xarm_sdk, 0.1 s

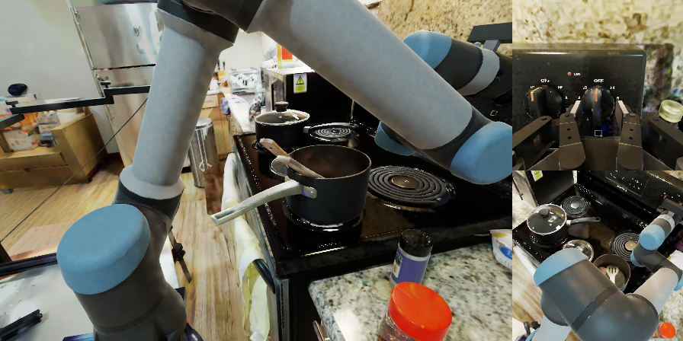R 785 71 289, 96 0 -29, 0 -100 0, 40. Camera 181 -315 404, 13 89 -44, 98 -18 -8
arm.set_servo_cartesian([785.1, 71.4, 289.4, -179.8, -73.2, 0.0])
arm.set_gripper_position(403)

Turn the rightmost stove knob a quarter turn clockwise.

arm.set_servo_cartesian([785.0, 71.7, 289.4, -179.6, -73.2, -0.2])
arm.set_gripper_position(379)
